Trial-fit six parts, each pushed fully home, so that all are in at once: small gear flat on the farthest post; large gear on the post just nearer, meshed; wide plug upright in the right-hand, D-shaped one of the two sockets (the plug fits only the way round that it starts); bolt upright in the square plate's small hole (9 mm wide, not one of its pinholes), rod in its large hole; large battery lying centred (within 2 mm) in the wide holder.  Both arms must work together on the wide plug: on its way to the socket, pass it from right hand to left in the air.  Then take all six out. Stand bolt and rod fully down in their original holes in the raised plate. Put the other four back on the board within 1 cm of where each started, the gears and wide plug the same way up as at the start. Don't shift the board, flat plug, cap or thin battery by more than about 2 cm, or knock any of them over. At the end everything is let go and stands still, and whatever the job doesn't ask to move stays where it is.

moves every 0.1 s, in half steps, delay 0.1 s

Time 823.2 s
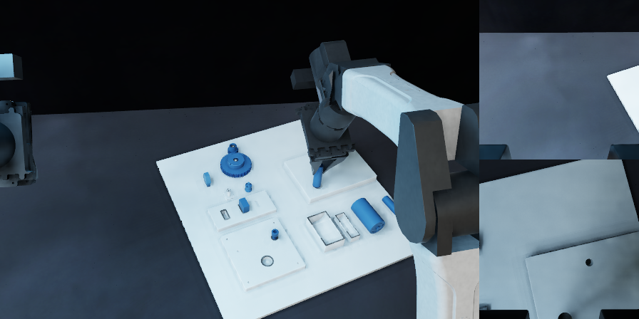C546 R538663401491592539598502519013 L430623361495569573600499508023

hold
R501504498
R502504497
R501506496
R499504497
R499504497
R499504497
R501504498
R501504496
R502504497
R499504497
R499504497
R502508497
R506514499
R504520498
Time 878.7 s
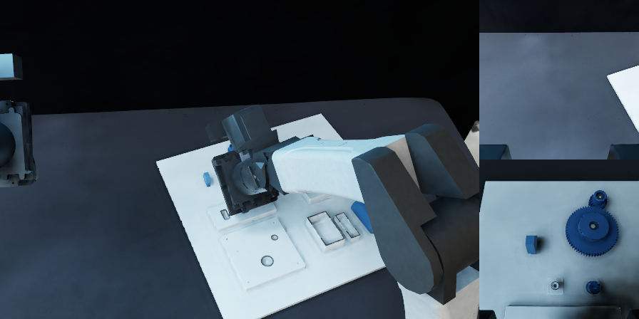C546 R503672386474579555591501542035 L430623361495569573600499508023

R506492509
R504494501
R503496495
R502498494
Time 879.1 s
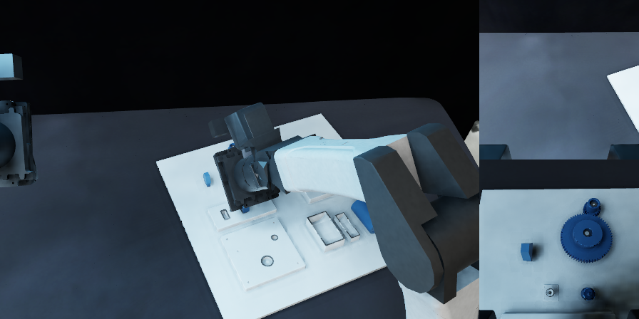C546 R504671388474578557591501540035 L430623361495569573600499508023

R502498494
R502498494
R500498493
R500498493
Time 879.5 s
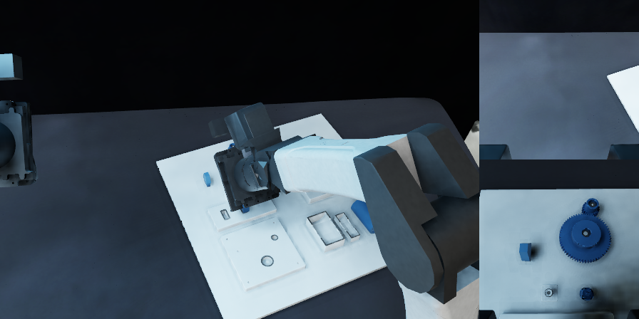C546 R504671388474578557591501540035 L430623361495569573600499508023

R500498493
R502498494
R502498494
R503498495498500499464
R503498495498500499464
R502498497500500500478
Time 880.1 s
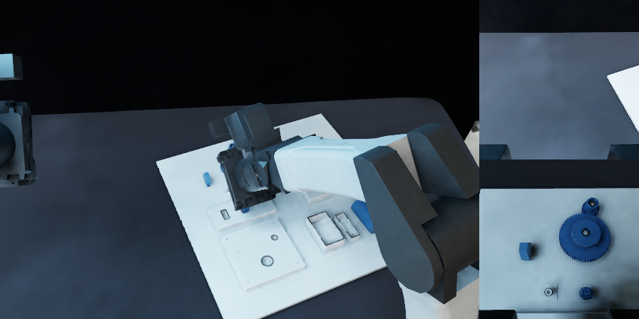C546 R504671388474578557591500541015 L430623361495569573600499508023

R502496497500502500491
R501496498500502500491
R501498498500502500491
R500492500
R497488501
R497476501
R497464501
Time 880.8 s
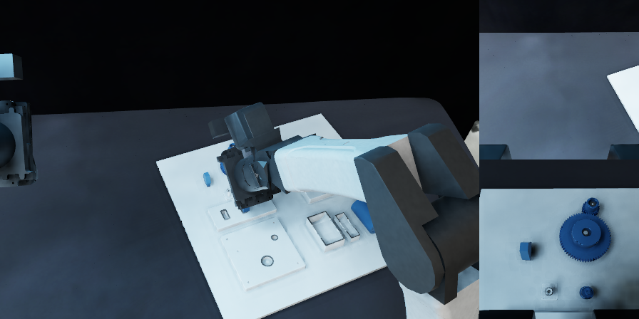C546 R504671388474578557591500541009 L430623361495569573600499508023

R497438501
R497416501
R515406520500498500491
R531404543
